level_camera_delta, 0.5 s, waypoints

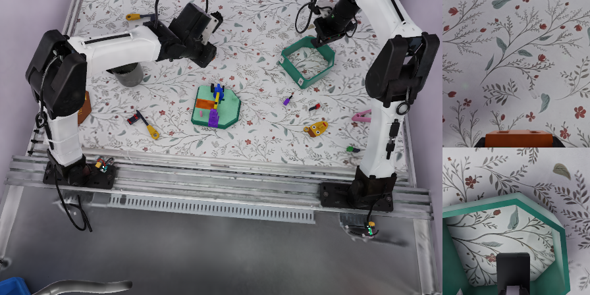R 311 757 585, -11 99 6, 91 8 40, 9. L -39 757 553, 36 80 48, 77 3 -63, 44. Camera 854, 0 95 31, 100 -1 0

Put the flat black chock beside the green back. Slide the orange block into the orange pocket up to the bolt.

R383490416498576484491 L488483394497576493456
